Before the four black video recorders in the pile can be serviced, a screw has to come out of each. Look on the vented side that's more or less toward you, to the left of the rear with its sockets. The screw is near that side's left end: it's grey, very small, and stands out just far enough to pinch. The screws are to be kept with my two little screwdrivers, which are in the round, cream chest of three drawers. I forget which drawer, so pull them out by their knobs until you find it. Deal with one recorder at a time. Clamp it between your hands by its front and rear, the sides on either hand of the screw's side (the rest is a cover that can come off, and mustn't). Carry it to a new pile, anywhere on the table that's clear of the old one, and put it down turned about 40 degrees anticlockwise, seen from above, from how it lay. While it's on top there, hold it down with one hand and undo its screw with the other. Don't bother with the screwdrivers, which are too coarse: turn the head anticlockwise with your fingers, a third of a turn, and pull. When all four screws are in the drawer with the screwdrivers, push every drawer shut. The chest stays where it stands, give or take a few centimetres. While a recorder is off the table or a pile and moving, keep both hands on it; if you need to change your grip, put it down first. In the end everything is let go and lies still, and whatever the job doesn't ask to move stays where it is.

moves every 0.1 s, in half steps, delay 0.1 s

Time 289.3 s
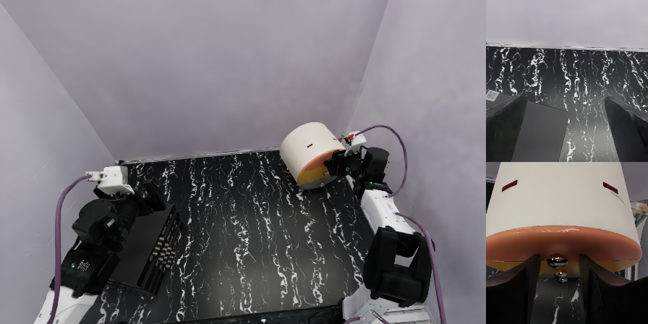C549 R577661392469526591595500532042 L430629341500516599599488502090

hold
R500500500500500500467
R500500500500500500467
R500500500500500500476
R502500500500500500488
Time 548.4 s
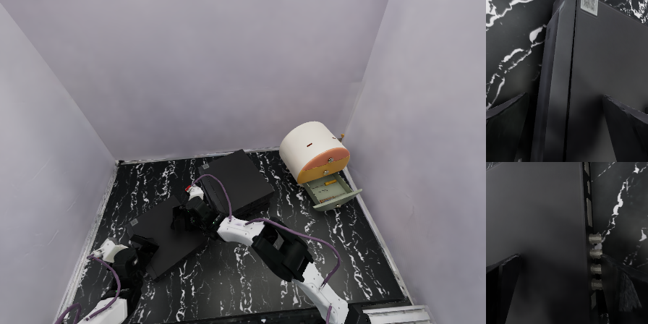C549 R432706352429551548570547553085 L402706328460547579563452561085

R483494491 L519502517
R468490470498494506500 L527494520500506496500
R457484453495486510500 L534488524505510492500
R448482442493482512500 L536484527507514490500
R448472446495484514500 L532478528509512493500
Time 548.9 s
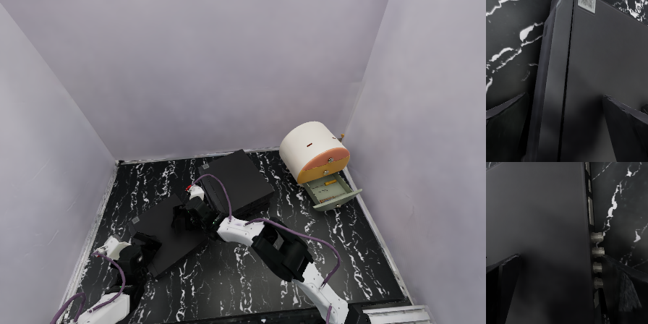C549 R433706353430551551572546552085 L405707329461547579564452560084

R445462448497484516500 L524472530512510495500
R451464457499486514500 L518474525510506497500
R455466461499486514500 L514476523508506497500
R458466465499488512500 L513478521508504497500
R462468469499490512500 L511480519506504498500
R466468474499492510500 L509480519506504498500
R469470478499492508500 L507482517504502500500
R469470478499494508500 L505482514
R469470478499494508500 L505482514
R469470478499492508500 L507482515
R469470478499492508500 L507482515
R469470478499492508500 L505482514
R469470480499494508500 L505484514
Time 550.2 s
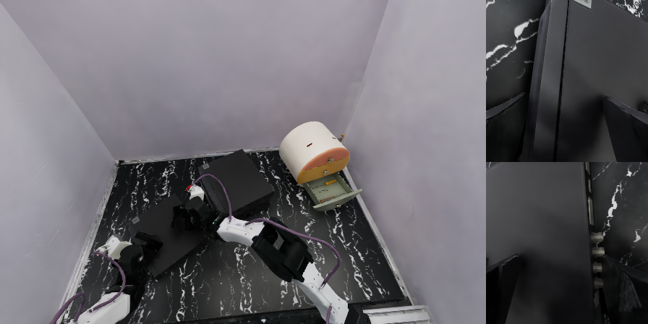C549 R433705353431551551572546552085 L405706330462548579564452560085

R471472480499494508500 L505484514506502498500
R471472480499492510500 L505484514506502498500
R473474482501492510500 L505484514508502499500
R473476482501492512500 L505484514508502499500
R473476482501492512500 L505484512508502499500
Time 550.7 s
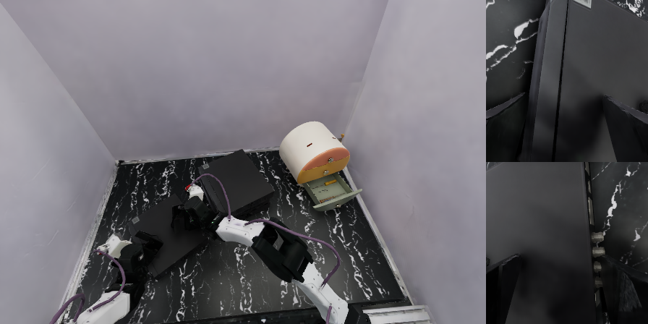C549 R433705353432552551573545551085 L405706330462549578564453561085

R475476484501492512500 L505486512508502499500
R475476484501492510500 L505486512508502499500
R477478484501492510500 L505486512508502499500
R477478486501492510500 L505486512508502497500
R479478487501494510500 L507486513508502497500
R479478489501494510500 L507486513508502497500
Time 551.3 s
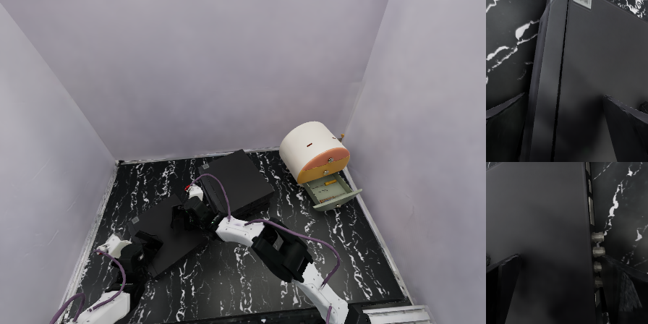C549 R432705352432552551573545551085 L405706330461548578564454561086

R479478487501494510500 L507486513508502497500
R479478487501494510500 L507486513508502497500
R479478489501494510500 L507486513508502497500
R479478489501494510500 L507486513508502497500
R479478489501494510500 L507486513508504497500
R479478489501494510500 L507486511508504497500
R479478489501494510500 L507486513508504497500
R479478489501494510500 L507486511508504497500
R496500504500498504500 L496500500500500498500
R513520519498502498500 L485516489494498500500
R526534530496506494500 L477526480488496501500
R541552543495510488500 L466540470482494501500
R558574558493516481500 L459554457474492502500
R573590569492520475500 L455564449470490504500
R578590567492520473500 L462562445468492506500
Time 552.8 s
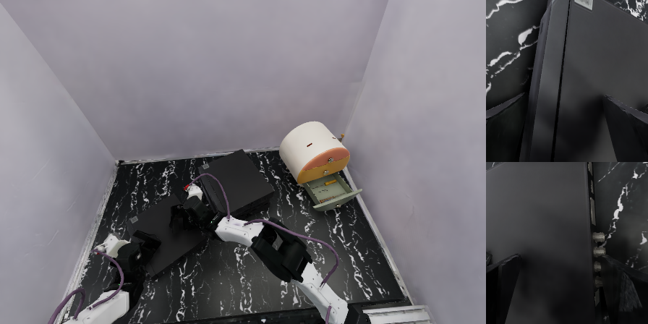C549 R430704353430550550571547552085 L402707331461548579563452561085

R584592566492520471500 L468562444468492506500
R586590562492520471500 L472560444470492506500
R586588560494520472500 L474558446470490506500
R580580558496520474500 L475552450474492506500
R573574553496518478500 L479546454476492506500
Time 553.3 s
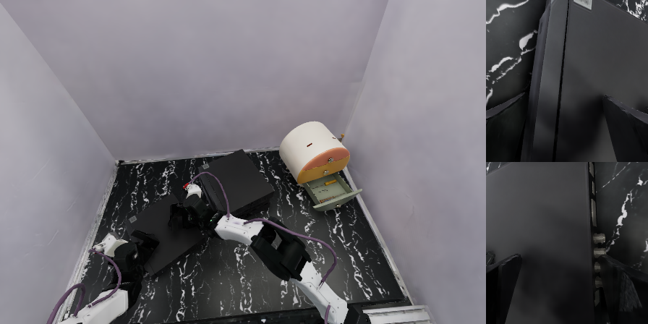C549 R430704353428550549570548553085 L402707331462548579564452560085

R567566551497516480500 L481542461478492506500
R561558548497514482500 L482538465482494505500
R555552546499514484500 L482532469484494505500
R549546543499512486500 L482528473486494505500
R545540539499510488500 L486524477488496503500
R540534537501510490500 L487520479490496503500
R536530535501508492500 L487516481492496503500
R536530535501508492500 L487516483492496503500
R532526532500508494500 L487514485492496503500
R528522530500506494500 L489510487494496504500
R526518528502506496500 L489508489496498502500
R522514528 L491506491
R522516528 L491506491
R524516528 L491506491
R524516528 L491506491
R524516528 L491506491
R524516528 L491506491
R524514528 L493506491
R522516528 L495506492
R524518526500504496500 L497506492
R524520524500506494500 L496506494
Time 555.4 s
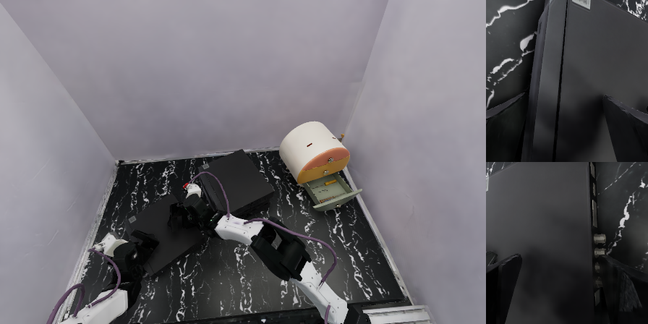C549 R429702354426548548568550554085 L401706331462548579565453560085

R526522524500506494500 L496506494
R527528520499508490500 L498506494
R529532518499508488500 L498506496
R527536512497508486500 L498506496
R526536508497508486500 L498506496
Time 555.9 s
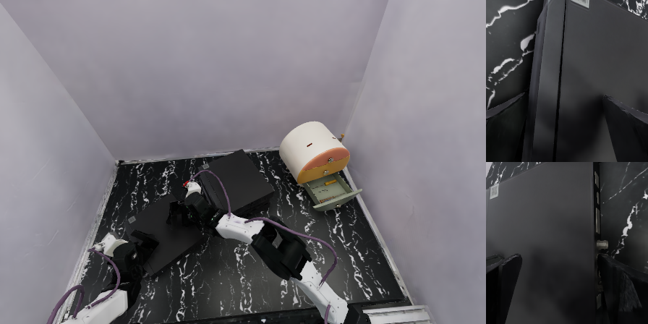C549 R429701354425545548566551555085 L401706331463549579565453560085

R526536508497508486500 L498506496
R524534506497506488500 L498506496
R522534503495506488500 L498506496
R520528503495504490500 L496506496
R512520501497502492500 L496506496
R506512500 L498506496
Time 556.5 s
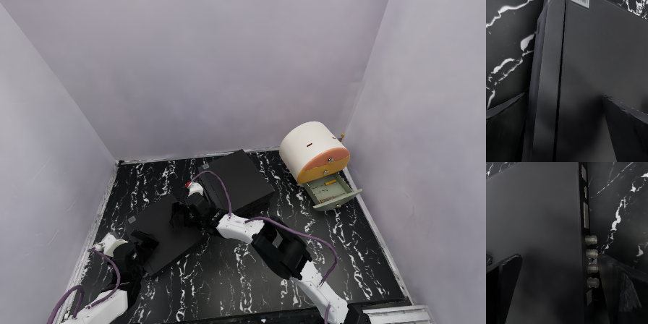C549 R431704355428549549570548553085 L401706331463549579565453560085

R500508498 L498506496
R498504498 L498506496
R496502498 L498506496
R496500498 L498506496
R496502498 L498506496
R496502498 L498504496
R496500498 L500506496
L500504496
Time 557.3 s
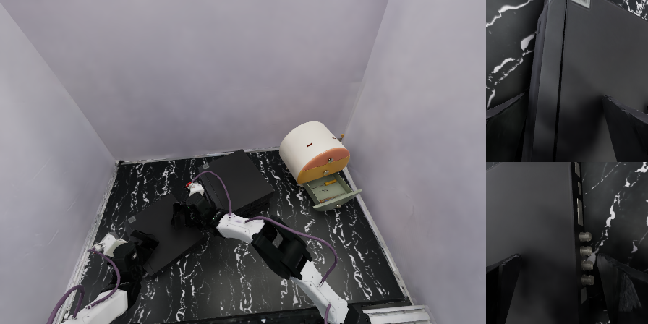C549 R432705355429551549571547552085 L401706331463549579565453560085

R496498500 L500504496
R496496500 L498504496
R496496500 L500504496
R496496500 L500504496
R496494500 L500504496
R496494500 L500504496
R498490502 L492502493
R500488504 L487502489
R500488504 L487502489
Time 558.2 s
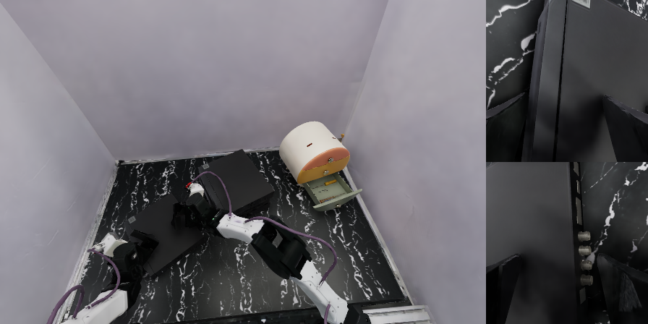C549 R432706355429551549571547552085 L401707330463549579564452560085

R496488506 L483502491
R491488509 L482502493
R491488509 L484500495
R487490511 L482500499500500506500
R487494511 L480500503499498508500
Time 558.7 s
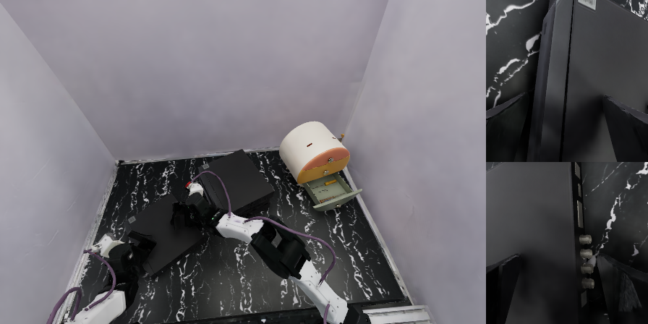C549 R431705356429550549570548553085 L400707330464550579563451560085

R489494511 L480500505499498508500
R491494507 L480500505499498508500
R494494504 L482500505499498508500
R494492502 L484500503497498508500
R496492502 L484500501497498508500
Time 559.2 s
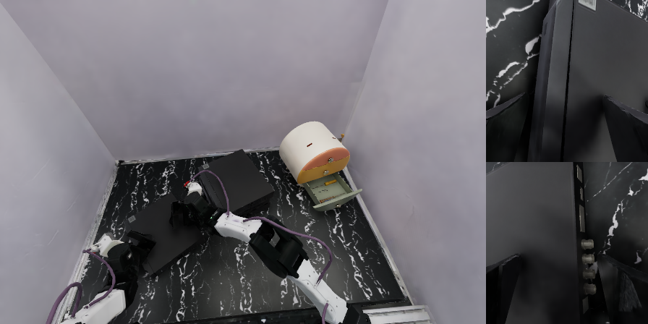C549 R430706357429550549570548553085 L399707331465549579563450559085

R496492502 L484500501497498508500
R498492502 L484500501497498508500
R498492502 L484500499497498508500
R498494502 L486500499498496506500
R498496502 L488500497498496506500
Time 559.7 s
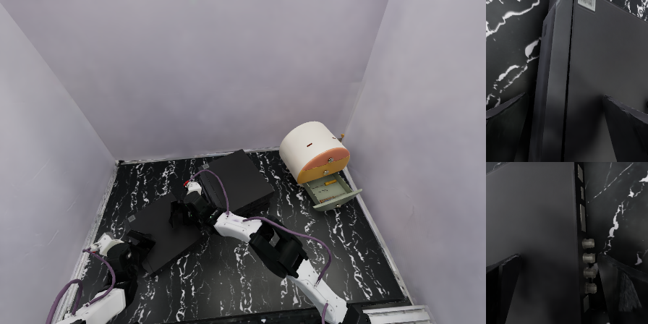C549 R429705357429550549570548553085 L399707331465549580565451559085

L488500497498496504500
L490502497498496504500
L490502495
L494502496
L494502496
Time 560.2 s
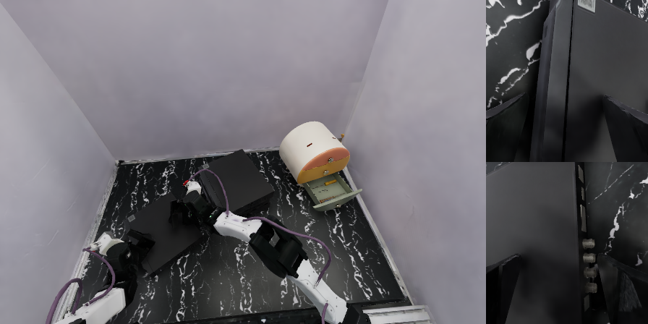C549 R429705357429551549571548553085 L398707331464549579565452559085

L494502496
L494502496
L494502496
L496502496
L496502496
L498502498
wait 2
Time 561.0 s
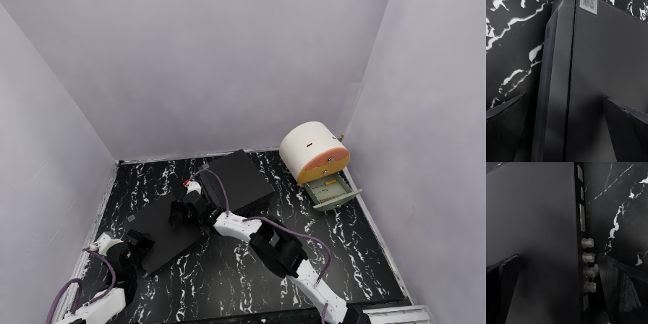C549 R429705357429551549571548553085 L397706331462548579565453560085

hold
L504502498
L504504498
R500498500 L504494498
L502488500
R500496500 L504482500
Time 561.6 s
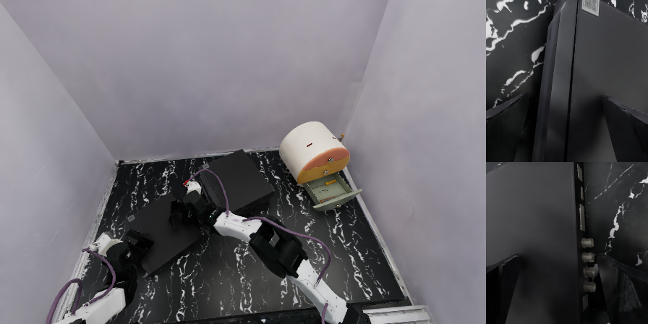C549 R429705357429551549571548553085 L396706330459549577563455563085

L508482505
R500496500 L513484511504508496500
R498494502 L517484515506510494500
R498494502 L519484517508510495500
R498494504 L519484517508510495500
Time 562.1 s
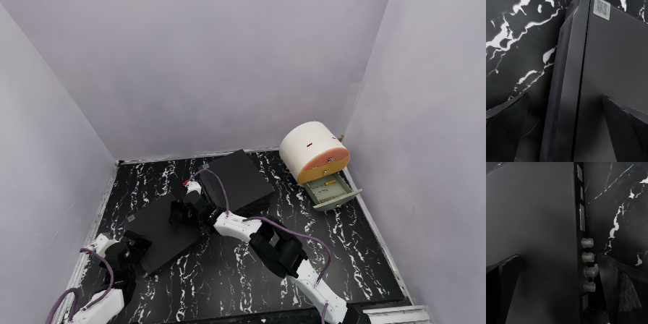C549 R429705358429550549570548553085 L395706329457551575562457565085

R498498504 L519486517508510495500
R498502504 L519486517508510495500
R498504502 L517488519508510495500
R500510500 L515492521508510495500
R502512498 L511492521508510497500
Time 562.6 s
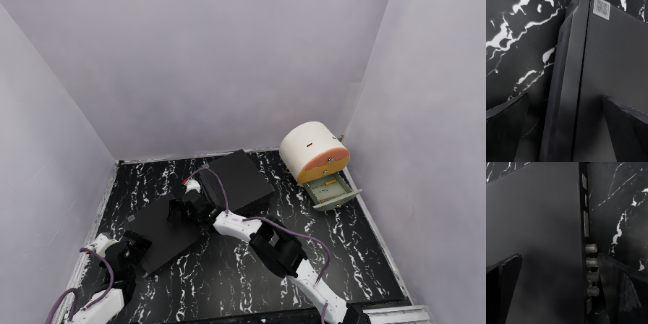C549 R428703358428549550570548553085 L395706329458551575563456564085

R502510498 L509494521508508497500
R502508500 L509494519508508497500
R502506500 L507494517506506498500
R502504500 L507494515506506498500
L507494513506506498500
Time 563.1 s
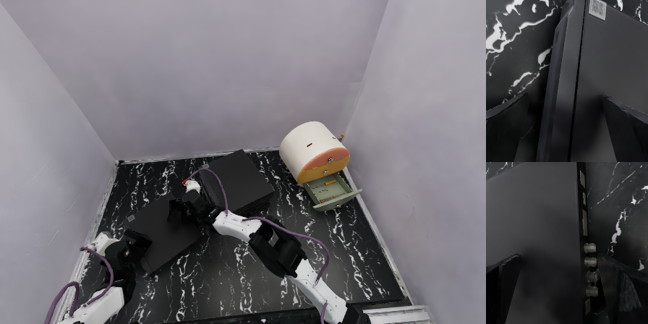C549 R428704358429550549570548553085 L395706330459551576563455563085

L507494511506506498500
L507494511506506498500
L507494511506504498500
L505494508504504498500
L504492506
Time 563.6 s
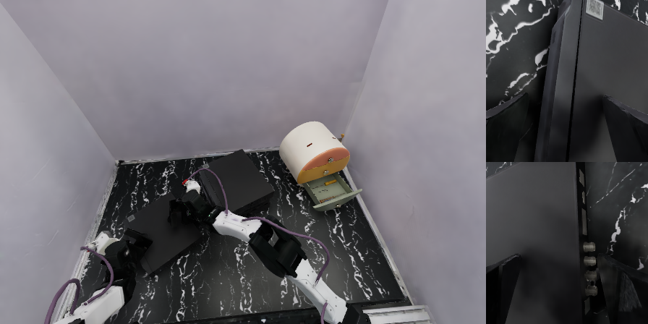C549 R428705358429551549570548553085 L396706331461550577564454562085

L504492504
L500492504
L498492502
L498492502
L498492502
L498494502
L498494502
L498494502
L500494502
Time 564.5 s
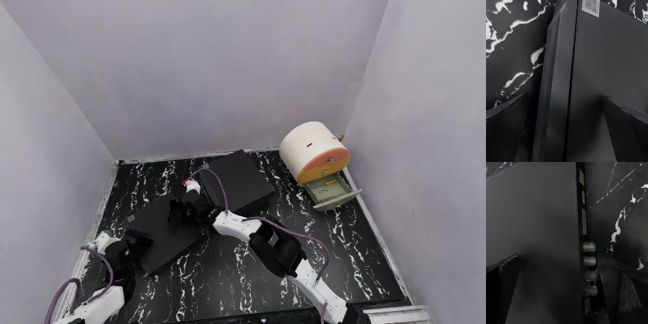C549 R428705358429551549570548553085 L396706331462550578564453561085

L500496502
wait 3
R496500496 L503500508
R493502491500502500500 L509500515500502500500
R487502489 L511500519
R485502487 L515500519
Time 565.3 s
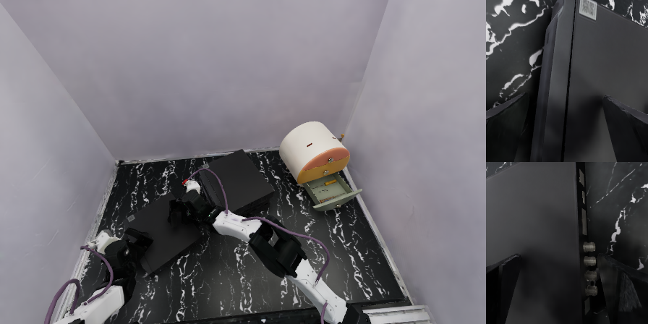C549 R428705358429551549571548553085 L397706333463550578565453560085

R481502485 L517498519
R475500480 L515496519
R463492461498494506500 L521490521508500497500
R457486449495490510500 L528484524513506493500
R458486443493488510500 L534478526515510491500
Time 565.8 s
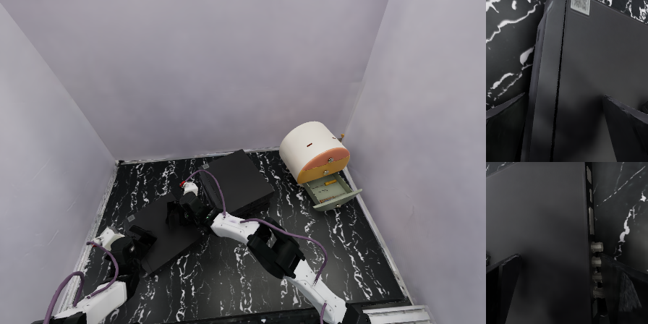C549 R426705356429550550571547553085 L399706334461550577565456561085

R457474451495488514500 L532472528517510491500
R455464455497488516500 L532466532521510491500
R461466461499490514500 L528468530519510491500
R466468468499492512500 L526470528517508491500
R470470472499494512500 L524472528517508493500
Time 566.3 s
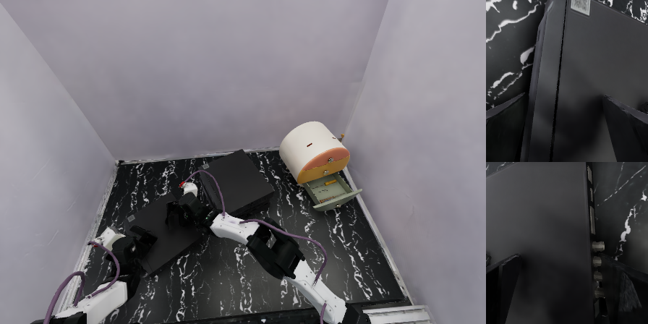C549 R426705357430550550571547553085 L399706334461550577565456562085

R472472476499494510500 L520474525517508493500
R475472480499496510500 L520476523515506493500
R479474485499498508500 L518476523515506493500
R481474487499498508500 L517478521514506495500
R481474487499498508500 L517478521514506495500
R481474487499498508500 L517478521514506495500
R481474487499498508500 L517478521514506495500
R481474487499498508500 L517478521514506495500
R481476487499498508500 L517478521514506495500
R483476487500498506500 L517478521514506495500
R483476487502496506500 L515478521512506495500
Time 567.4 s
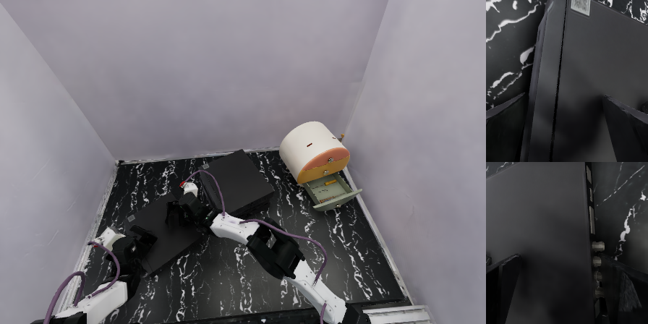C549 R426705357430551551572547552085 L399706334461550577565456562085

R483478485501496508500 L515478521512506495500
R481478485501494508500 L513480519512504495500
R481478485501494508500 L511480519510504495500
R481478485499494508500 L511480517510504497500
R481478483499492508500 L509482515510504497500
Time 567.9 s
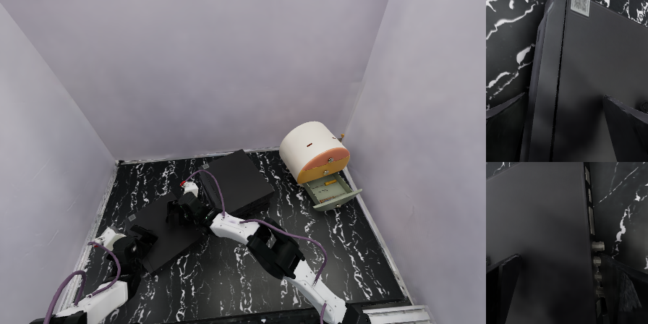C549 R427705358431551552573546551085 L399706335461549578564454561085

R481480483499492508500 L509482515510504497500
R481480485499492508500 L509482515510504497500
R481480485499494508500 L509482515508504497500
R483480485499494508500 L509482515508506497500
R483480485499494508500 L509482515508504497500
R483480485499494508500 L509482515510504497500
R483480485499494508500 L509482515510504497500
R483482485499494508500 L509482515508504497500
R483480485499494508500 L509482515510506497500
R483480485499494508500 L509482515510504497500
R483482485499494508500 L509482515510506497500
R483482485499494508500 L509482515508506497500
R483480485499494508500 L509482515508504497500
R481474487503492508500 L511478519510506499500
R477466486505492508500 L512476523510506499500
R473458486507492509500 L514472525512508501500
R471452486511492509500 L516468529512508503500
R471438488513492509500 L516458531512508505500
R469428488516492507500 L518446533512510507500
R471422488518492505500 L516438533510510507500
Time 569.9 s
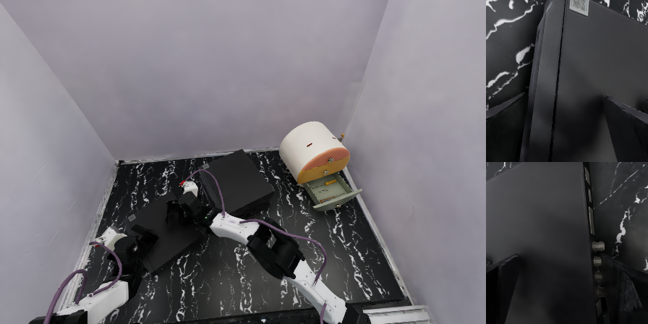C549 R426704358432550553573545551085 L400706335460549577565456562086

R471418486518492503500 L514430533507508509500
R473418482518492503500 L514426531507508509500
R473416480516492503500 L512424529507508509500
R473414478516492505500 L512426527507508509500
R476410476514492505500 L512424525510508507500
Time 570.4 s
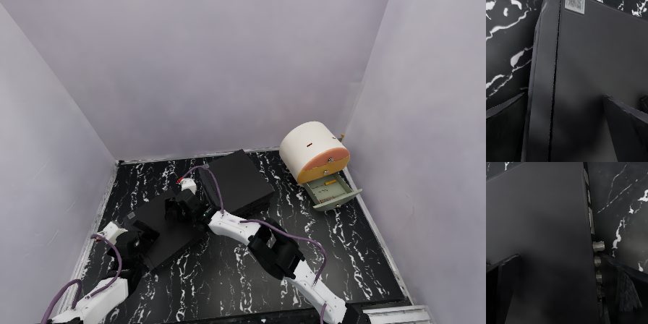C549 R426701359434551555575540553085 L401701336459551576567460563086

R476404476514490507500 L512422525512508507500
R478400476514490505500 L512420525512508505500
R480396477514490507500 L510416527514508503500
R482392477514492507500 L510412529516506503500
R484392477513492509500 L510410529516506503500
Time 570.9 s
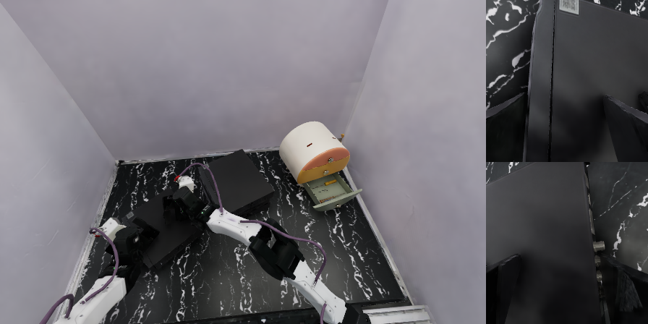C549 R426697359434552555575539553086 L401697336459552575568463563087

R484390477511490509500 L512410529516506503500
R484390477511490509500 L512408527516506501500
R486390477511490509500 L512408527518506501500
R488390477511490509500 L516406527518508501500
R492388477511490509500 L518406529518508499500
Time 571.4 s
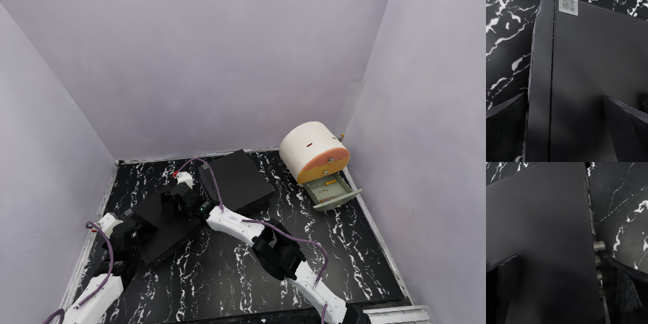C549 R426690360435551556576538553086 L402691336458553574568464564087

R493386480511490509500 L520404529518508499500
R495386482511490509500 L524402532518508499500
R497384484509488509500 L526400532520508499500
R499382486509488511500 L528398532520508497500
R501382486509488511500 L530398532520508497500
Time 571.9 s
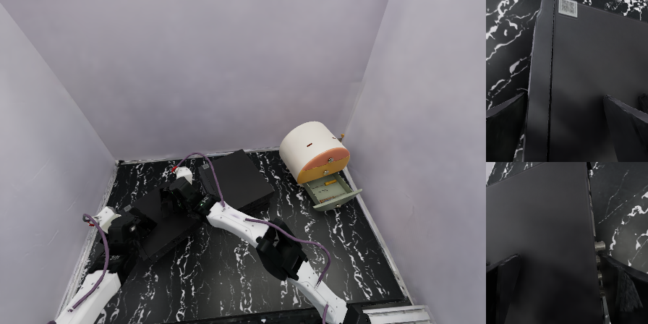C549 R428683361436552557577537552086 L403683338458553574569465564087

R503384484509488511500 L530398530518508497500
R503384484509486511500 L532400530518508495500
R503388482509486511500 L532400530518508495500
R505390484507486511500 L534404530518508495500
R509396485507486509500 L538406533516508495500
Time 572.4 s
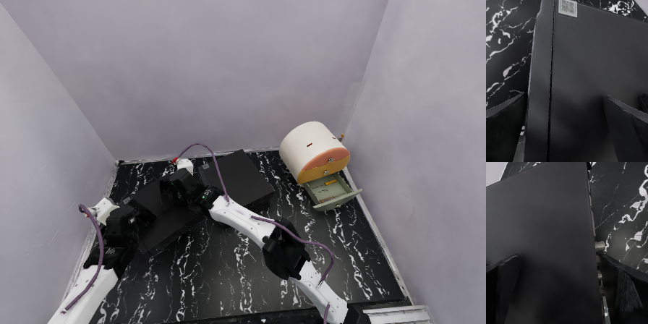C549 R430674362437550559577536552086 L405675340459552575569465563087

R515398489505486508500 L544410537517508493500
R519404489505486508500 L547414541515508493500
R527408492505486508500 L553418544517508493500
R529412492505486508500 L557420546517508493500
R535416492505486510500 L561426548517508493500
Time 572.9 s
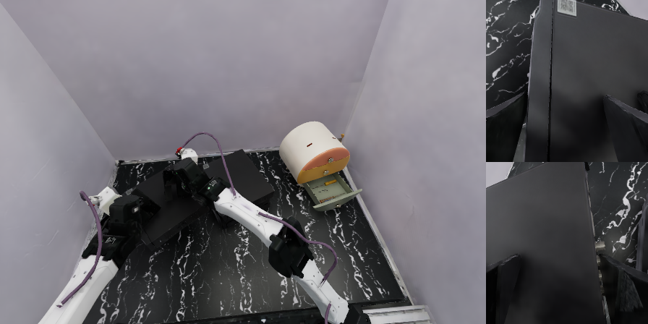C549 R436666367439550561579535550086 L411667344461552576571464561087

R536422494505484510500 L565430551517508493500
R540432497505484510500 L569438553517508493500
R540442497503482510500 L571446553515508491500
R540454497501482510500 L571454553513508493500
R536460496503480512500 L571456553513506493500
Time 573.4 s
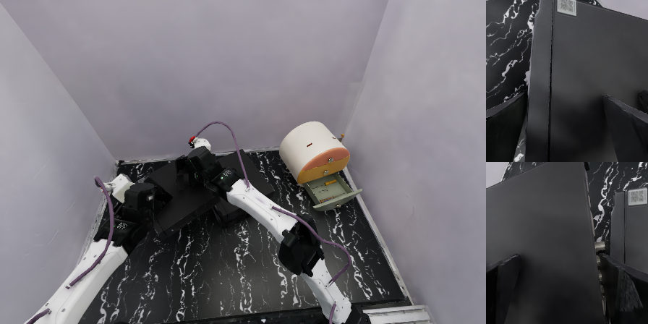C549 R450660374442550564581534547086 L423662353465552578573463557087

R534462498503480512500 L571458553515504493500
R534462498505480512500 L571456553517504493500
R532456500505480514500 L568452555519504491500
R532456500507480515500 L570448555519504491500
R530456500507480515500 L570446555519504491500
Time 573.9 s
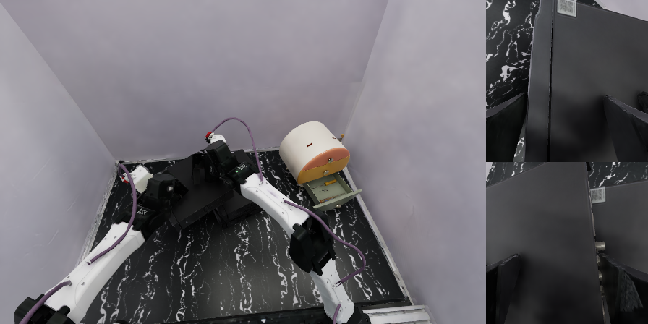C549 R462662380444552565583534544086 L435663360468553579575463555087

R530458500507480515500 L570446555519504491500
R528460498507480513500 L571448553519504491500
R528464498505478512500 L571448553519504491500
R528466496505478512500 L573448553519504491500
R528468496505478512500 L573448551519504489500
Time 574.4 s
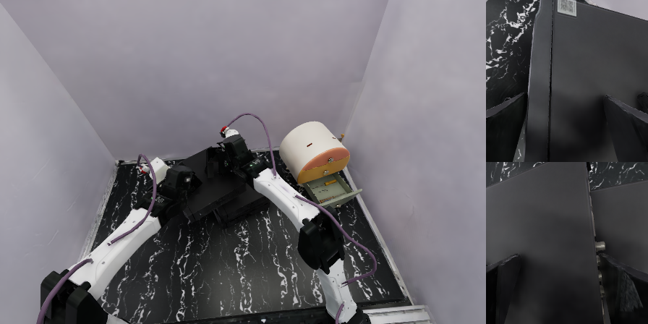C549 R472662386445551566584534543086 L444663367470553579576463553087

R528470494503478512500 L575448549519504489500
R527470492503478512500 L573448549519504489500
R525472492503478510500 L573448549519504489500
R527474490503476510500 L575448547519504489500
R525478488501476510500 L575452545517502489500
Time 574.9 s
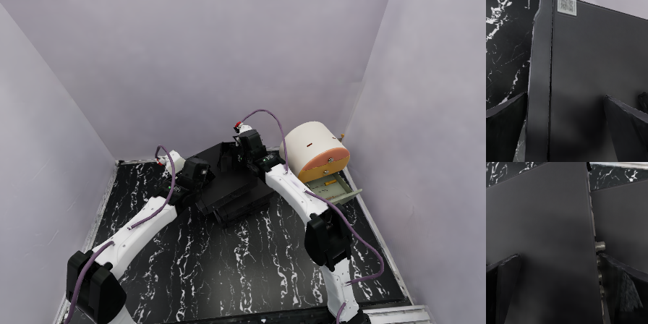C549 R483662393447550568584535541086 L455664374473554580578463551087

R523484486499476510500 L575454543517502489500
R517492483499476510500 L569460541517502489500
R511498479497474510500 L566466537517502489500
R504506474497474510500 L558472532517502489500
R500510472497472510500 L556474530517502489500
